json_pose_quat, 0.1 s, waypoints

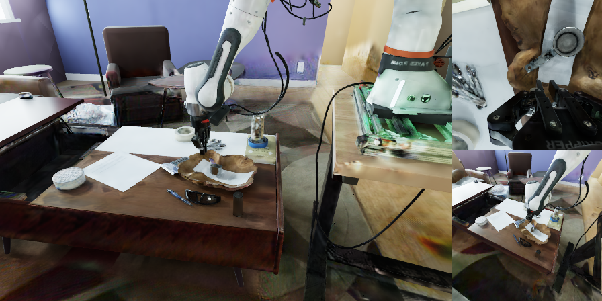R 616 17 87, -4 -2 -100, 0 100 -2, 19. Camera 198 890 621, 30 -82 -48, -94 -34 0
{"arm": {"position": [0.616, 0.017, 0.087], "rotation": [0.018, 0.000, -1.000, 0.012], "gripper": 0.019}}

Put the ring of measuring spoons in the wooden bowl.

{"arm": {"position": [0.612, -0.059, 0.087], "rotation": [0.020, 0.100, -0.995, -0.001]}}
